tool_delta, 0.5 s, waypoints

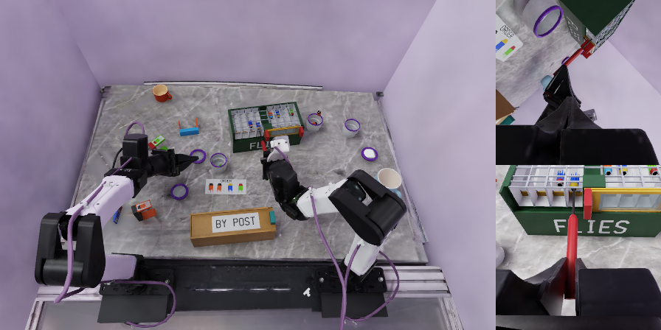R 85 865 537, -20 23 95, 98 1 20, 12. L -149 805 494, 59 55 60, -7 -70 71, 0. Camera 965, 2 86 51, 100 -2 0

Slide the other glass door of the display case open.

R500502495500500499488 L500500500500500500500
